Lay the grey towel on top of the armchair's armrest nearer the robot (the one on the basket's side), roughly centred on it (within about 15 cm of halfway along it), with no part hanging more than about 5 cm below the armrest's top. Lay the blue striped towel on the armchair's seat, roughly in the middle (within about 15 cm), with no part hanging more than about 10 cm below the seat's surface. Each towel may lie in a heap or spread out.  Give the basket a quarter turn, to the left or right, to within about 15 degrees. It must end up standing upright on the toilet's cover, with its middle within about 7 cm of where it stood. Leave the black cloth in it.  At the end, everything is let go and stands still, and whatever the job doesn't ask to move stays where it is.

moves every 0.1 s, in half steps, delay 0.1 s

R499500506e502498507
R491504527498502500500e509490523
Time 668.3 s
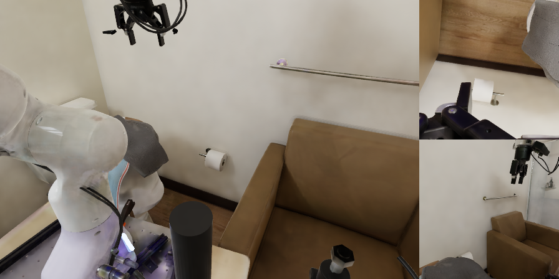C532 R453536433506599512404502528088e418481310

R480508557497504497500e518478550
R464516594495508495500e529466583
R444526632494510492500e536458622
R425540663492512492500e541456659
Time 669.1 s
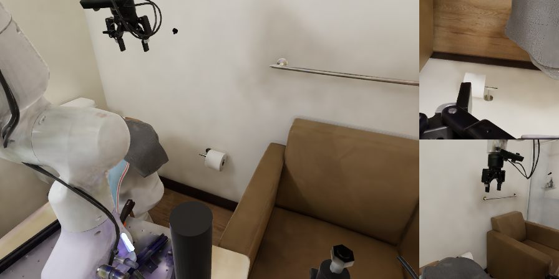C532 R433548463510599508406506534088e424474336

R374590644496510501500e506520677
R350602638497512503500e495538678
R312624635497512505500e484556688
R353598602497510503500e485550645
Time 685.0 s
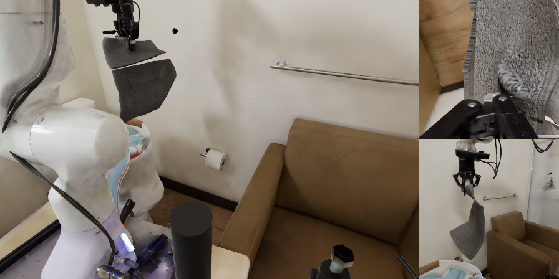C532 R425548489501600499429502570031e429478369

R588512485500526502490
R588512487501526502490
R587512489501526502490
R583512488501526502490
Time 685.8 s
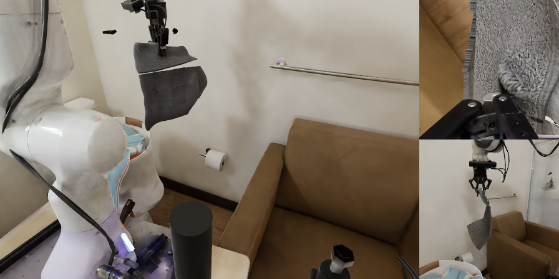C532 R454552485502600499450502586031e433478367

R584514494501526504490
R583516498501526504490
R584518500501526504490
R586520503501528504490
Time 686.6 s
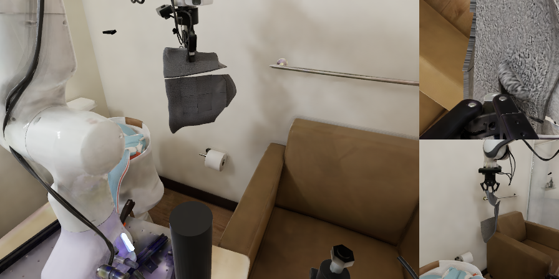C532 R482556481502600499475501597031e439479368

R589514514501528504490
R591514514501528504490
R589516516501526504490
R591516516501526504490
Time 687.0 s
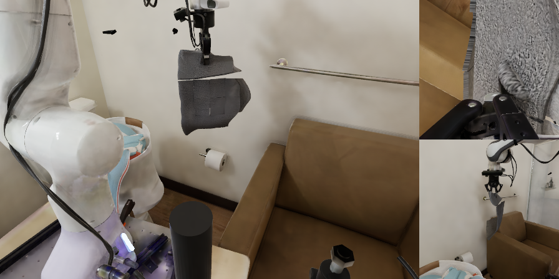C532 R496558479502600499488501599031e442480371

R593516517500526506490
R591516516500526506490
R591516516500526506490
R589516516500528506490
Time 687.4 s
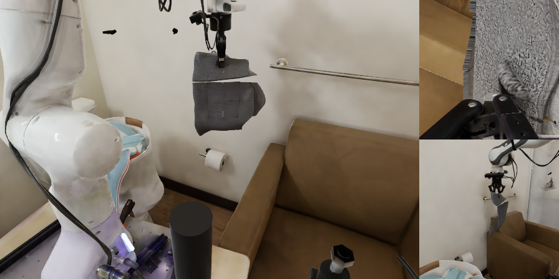C532 R510561478503600499502501600031e447483375

R587514515500526506490
R587514515500526506490
R587514513500526508490
R585516513500526508490
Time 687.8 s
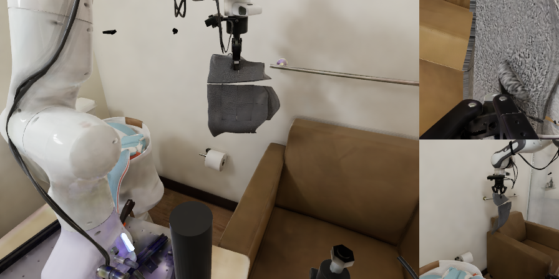C532 R525563477504600499515500599031e453486379

R586516511500528508490
R588516512498528508490
R585516513498526508490
R585522513500524508490
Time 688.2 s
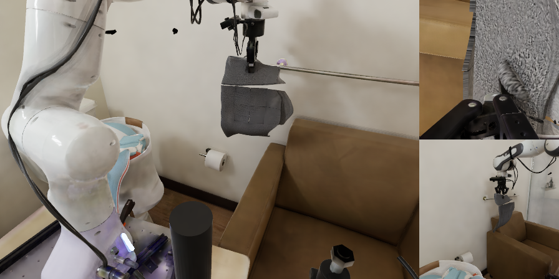C532 R539565476504600499529500596031e459492384

R583530512500524508490
R578534511500520508490
R570548509500516508490
R562560507500512506490
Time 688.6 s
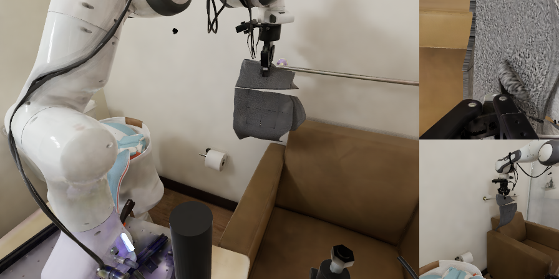C532 R553569474503600499540500592031e467499388

R544556507499508506490
R532566504500504506490
R526574502
R519564505
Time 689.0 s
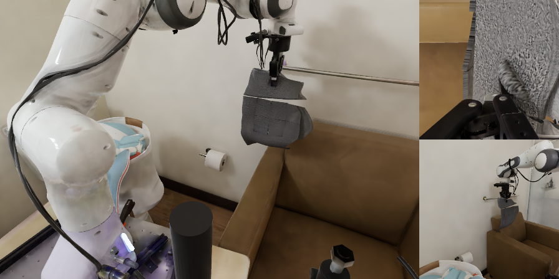C532 R560577472502600498544501590031e472505390

R512572495
R503580486
R491586477503496505490
R481590468503496505490
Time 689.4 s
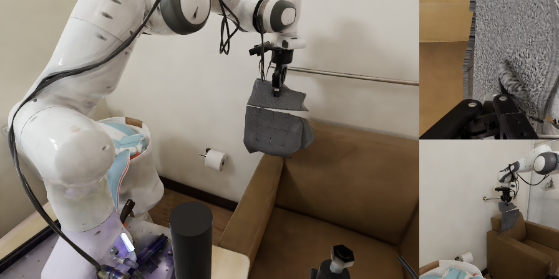C532 R564588470502600498546501589031e474507391

R470586462503494505490
R462580453503494505490
R455570448503494505490
R452564443503496505490
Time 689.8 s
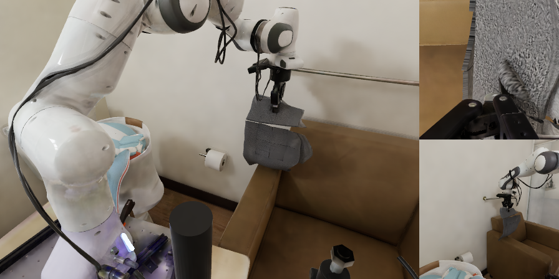C532 R563602465502600498546501589031e473506390

R449560438503496505490
R450560434503496505490
R449560432503496505490
R451560432503496505490
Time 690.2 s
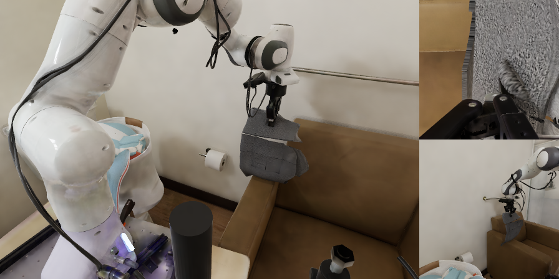C532 R559613457502600498546501589031e472502388

R451562432502496507490
R453562433503496505490
R455562433503496505490
R456562436503496505490
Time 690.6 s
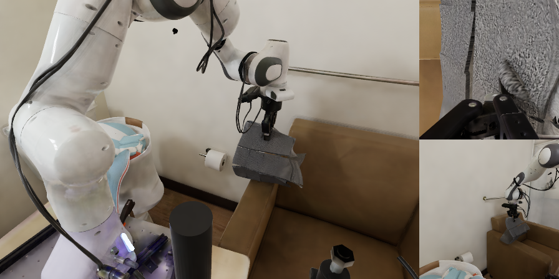C532 R554624448502600497546502589031e470499386

R458562436503496505490
R460560438503496503490
R462562439
R463562441501498504490
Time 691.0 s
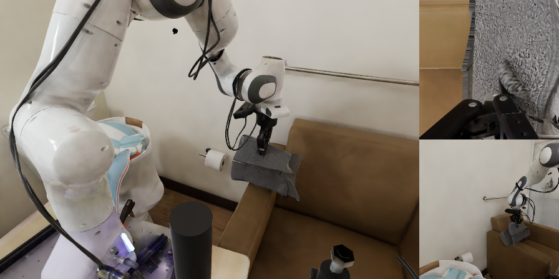C532 R549635439502600497545502589031e471499385

R466562444500498506490
R471562450499498506490
R478564457499498506490
R481568462496498507490
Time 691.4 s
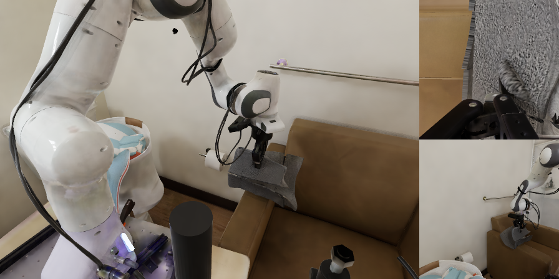C532 R544643431501600496545503589030e471499384

R487552476497498505490
R490548481497496505490
R496546484497496505490
R496546483497496505490
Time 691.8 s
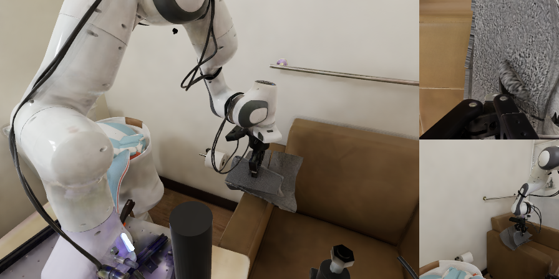C532 R541650427498600493545507589030e473502386

R499538487
R501534488
R502530490499498504490
R502530490
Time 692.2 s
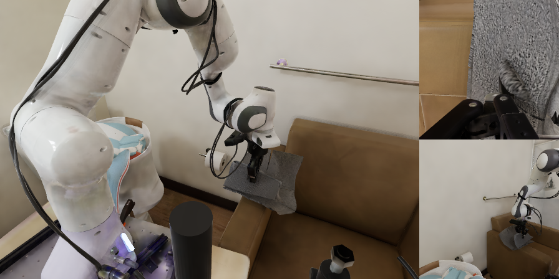C532 R540655425497600492545509589030e474504387

R502530490497498503490
R502530490
R504530491
R504526491497498503490
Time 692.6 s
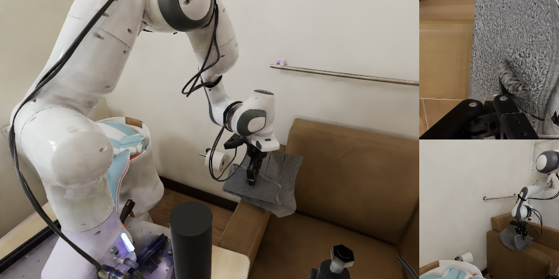C532 R539657423497600491545510589030e475505388

R506522493
R507516496
R509514496
R509514496
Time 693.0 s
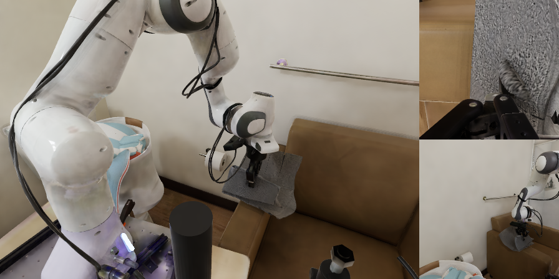C532 R539658423496599490545510589030e475506388

R509514496
R509514496
R509512498
R506510500
R502508500
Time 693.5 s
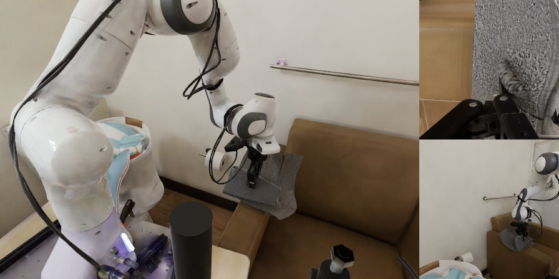C532 R540659423496599490544510589030e476507388

R500506500
R498504500
R496504499
R496504501
